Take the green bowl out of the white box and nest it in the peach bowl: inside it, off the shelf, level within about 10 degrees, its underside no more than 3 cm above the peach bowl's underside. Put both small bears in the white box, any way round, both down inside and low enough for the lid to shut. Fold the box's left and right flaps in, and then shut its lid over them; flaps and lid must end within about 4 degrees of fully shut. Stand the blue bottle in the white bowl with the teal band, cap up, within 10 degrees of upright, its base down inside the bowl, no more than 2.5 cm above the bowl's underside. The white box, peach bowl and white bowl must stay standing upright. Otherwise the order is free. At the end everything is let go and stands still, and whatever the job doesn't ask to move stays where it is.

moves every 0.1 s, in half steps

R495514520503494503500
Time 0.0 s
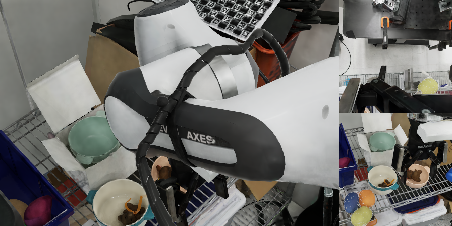C549 R515679354519593469430491429089e563572281

R490528542504490507500
R484554574507480513495
R483576602511472518495
R482592622514466521492
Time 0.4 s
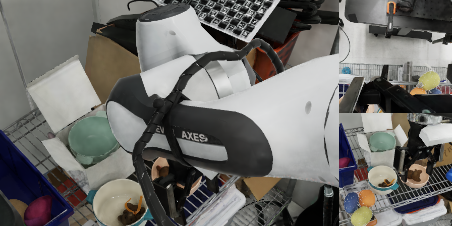C549 R513686362515596475437490423084e560574285

R481600633514464521500
R479600636514462523493
R476600637514462523500
R473598635515462525494
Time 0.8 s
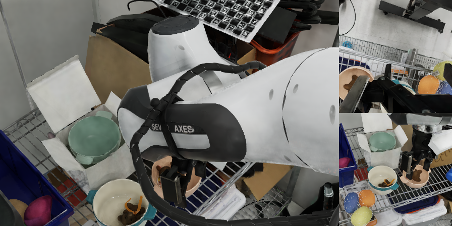C549 R511701380509598485454490412077e555579296

R471598636515462525500
R469598634513462526493
R467598635513462526500
R465600635513462528494
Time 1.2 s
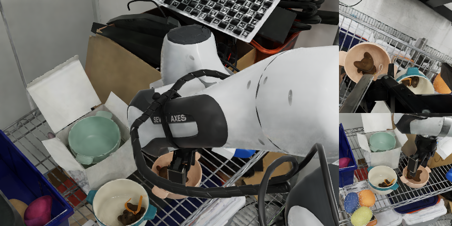C549 R508715397500600492473493404070e551588309

R463600638515462527500
R466594631515464525494
R466588624513468526500
R470570599512474522500
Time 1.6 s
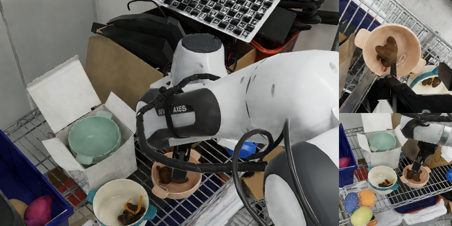C549 R506729413490599498491497400064e550600321

R475554579509480518500
R481530553507486513500
R482512534504492509500
R483500521504496507500
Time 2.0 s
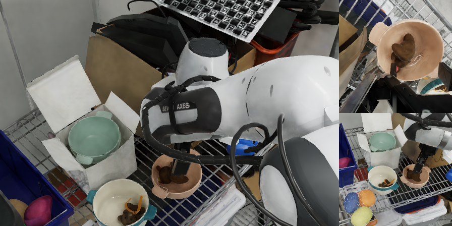C549 R504735420486599499498499400064e551607327

R485494514502498508500
R488496511502498506500
R492496510
R496500509
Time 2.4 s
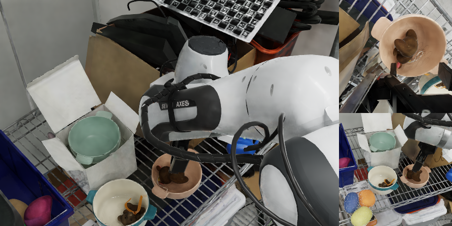C549 R503734421484599500499499400064e551607328

R498502507
R499502504
hold
hold
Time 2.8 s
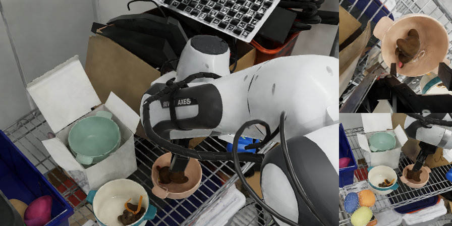C549 R503734422483599500499499400064e552608328

hold
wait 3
R495520505500504500495
R489540513500506500495
R489558513500508500500
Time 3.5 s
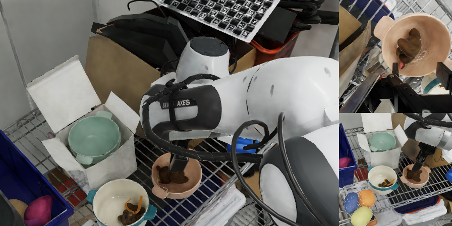C549 R502736422483598500498500400059e551610329

R487570514500508500500
R490572509500508500500
R493568506499506498500
R496560501
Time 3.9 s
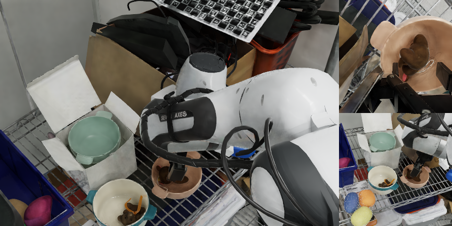C549 R502747423482598500497499400059e550616332

R497552497
R496534499
R496518499
R494504502501504498460
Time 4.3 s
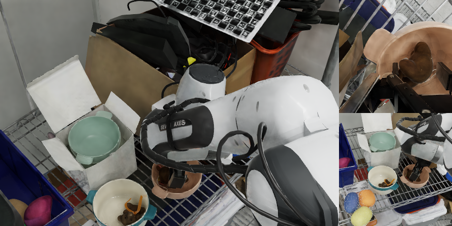C549 R502752422482598500496499400057e550620334

R496498501501502498460
R496496501501502498460
R498498499501502498460
R498498499499504498463
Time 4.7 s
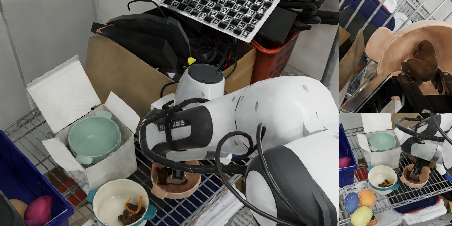C549 R501752423482598500496500400035e549620334

R499500498499502498465
R504500499499502498465
R506500500501500498465
R506500500
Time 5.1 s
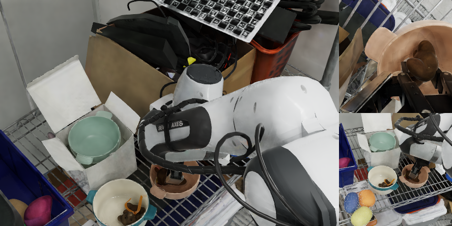C549 R501752422482598501495500400035e549620334

R506500500
R504500499
R504500499
hold
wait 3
